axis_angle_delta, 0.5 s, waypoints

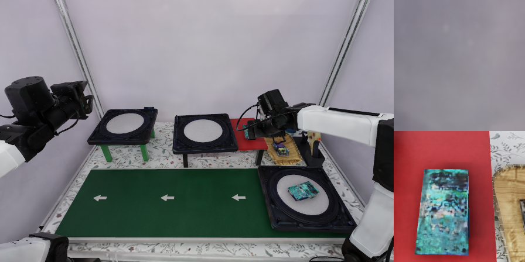R 435 -229 181, 69 5 -72, 9 -100 2, 79. L 359 354 404, 100 -7 -2, 2 0 100, 41. Camera -200 -4 667, 80 3 -60, 2 -100 -2

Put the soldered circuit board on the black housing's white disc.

right position: 0.4 1.6 0.2; rotation: 0.36 -0.49 -0.79 2.9; gripper: 7.9
left position: 0.1 0.0 0.0; rotation: -0.23 0.97 0.08 0.2; gripper: 4.1
